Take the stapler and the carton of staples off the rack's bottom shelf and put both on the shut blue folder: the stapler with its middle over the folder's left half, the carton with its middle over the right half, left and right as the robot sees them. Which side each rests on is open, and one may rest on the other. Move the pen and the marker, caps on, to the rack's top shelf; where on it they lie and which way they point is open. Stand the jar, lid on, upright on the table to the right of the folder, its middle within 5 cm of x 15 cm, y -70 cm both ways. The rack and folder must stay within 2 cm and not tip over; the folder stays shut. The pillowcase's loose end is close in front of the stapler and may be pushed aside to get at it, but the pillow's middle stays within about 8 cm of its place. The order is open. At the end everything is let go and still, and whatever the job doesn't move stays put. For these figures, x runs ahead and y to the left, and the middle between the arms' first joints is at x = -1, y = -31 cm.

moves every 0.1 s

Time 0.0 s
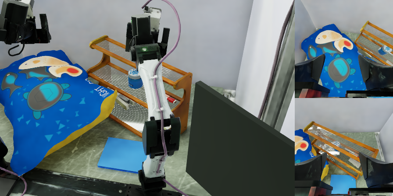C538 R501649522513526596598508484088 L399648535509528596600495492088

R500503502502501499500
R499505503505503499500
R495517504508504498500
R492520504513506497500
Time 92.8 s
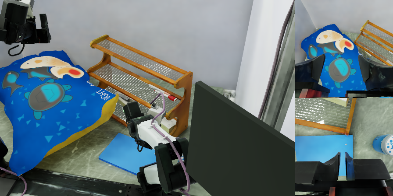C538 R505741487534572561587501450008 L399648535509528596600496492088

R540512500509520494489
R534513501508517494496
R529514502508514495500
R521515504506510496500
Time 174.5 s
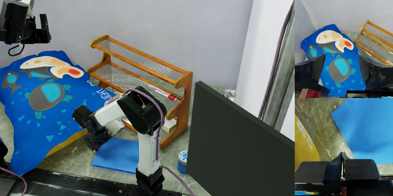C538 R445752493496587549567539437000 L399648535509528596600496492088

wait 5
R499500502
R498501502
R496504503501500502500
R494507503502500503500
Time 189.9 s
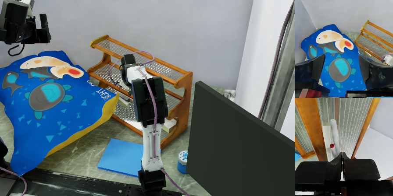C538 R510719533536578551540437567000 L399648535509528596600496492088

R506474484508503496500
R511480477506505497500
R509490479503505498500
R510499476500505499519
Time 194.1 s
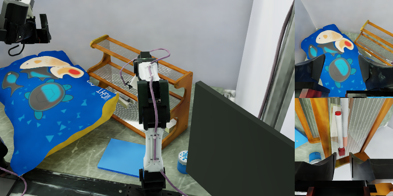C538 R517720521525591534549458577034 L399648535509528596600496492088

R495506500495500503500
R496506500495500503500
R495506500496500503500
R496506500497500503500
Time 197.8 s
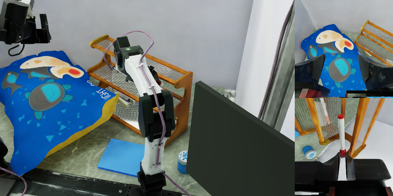C538 R510686516541571558539429559012 L399648535509528596600496492088

R525450537511499489490
R530465540510500491490
R528475539510500494490
R523481538509499496490
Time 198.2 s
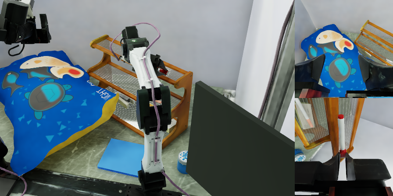C538 R517682526545568559537426557012 L399648535509528596600496492088

R519483535509498497490
R517482529509499497490
R515486522508500498490
R512487516508500498490
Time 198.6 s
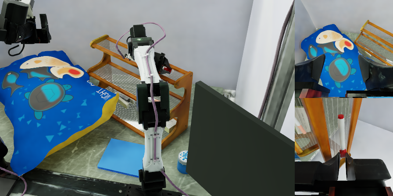C538 R521685533543569558538427557012 L399648535509528596600496492088

R509486512508501498490
R508487510507501497490
R507491508505501497490
R508494507505501497490
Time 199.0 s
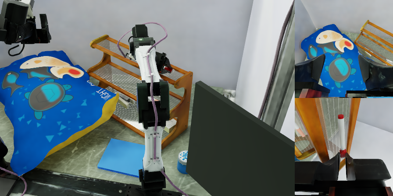C538 R522686535542569559539428557012 L399648535509528596600496492088

R508494505504501497490
R509494503504502496490
R510494500503503495490
R510495499503503495490
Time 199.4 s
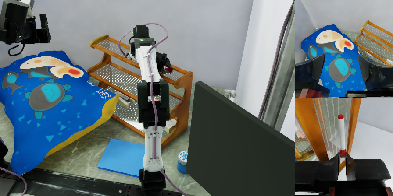C538 R522687536541569560540428556012 L399648535509528596600496492088

R509495499502503495490
R509495498502503495490
R509495498502503496490
R509495498502503496490
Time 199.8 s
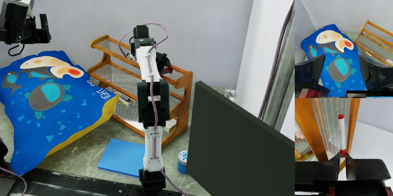C538 R522687536542568560540427556012 L399648535509528596600496492088

R509495498501503496490
R508495497501502496490
R506495497501502496490
R504495497501501497490
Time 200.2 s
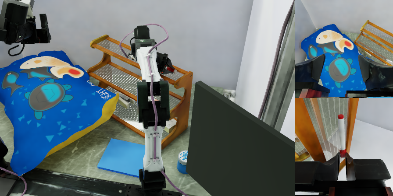C538 R524687536545567559539426555012 L399648535509528596600496492088

R502495497
R501495498
R500496498
R500496498
R500496498
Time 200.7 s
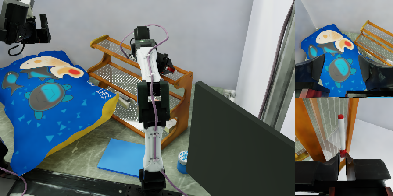C538 R524687536546567559538425555012 L399648535509528596600496492088

R500496499
R500496500
R500497500
hold
R500498500
R500498501
R499498501
R499498501
R499498501
R499498501
hold
R500498501
R500498500500500500514
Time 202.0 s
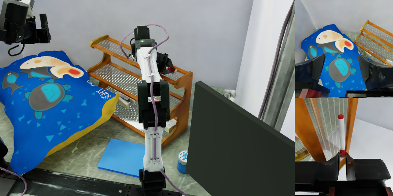C538 R525686535546567559538425555012 L399648535509528596600496492088

R499498500500500500511
R499499499500500500512
R499501498
R499501497498500501500
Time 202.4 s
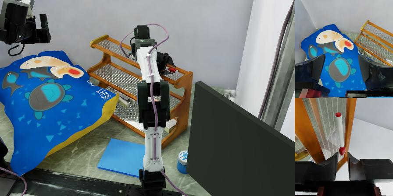C538 R525685535546566559538425554023 L399648535509528596600496492088

R499500496
R498494495497500500500
R498489495
R492485489499501500500
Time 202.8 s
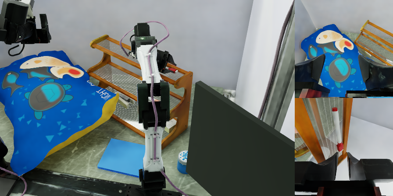C538 R525681534546566559538425554023 L399648535509528596600496492088

R486486483500503499500
R477494474500504499500
R468497468501504498500
R469497467503504499500
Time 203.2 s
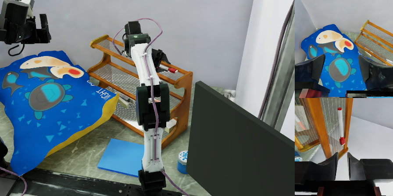C538 R517677528546565561537424553023 L399648535509528596600496492088

R471509468502505500500
R473523472499505500500
R476531478497504500500
R479540488496503502500
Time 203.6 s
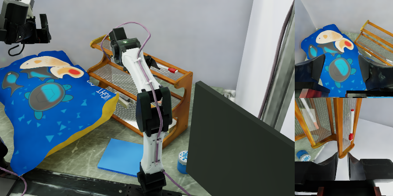C538 R507680521545564562538423552023 L399648535509528596600496492088

R484545496496502504500
R487546501497501505500
R488548509497499507500
R487549515497497509500
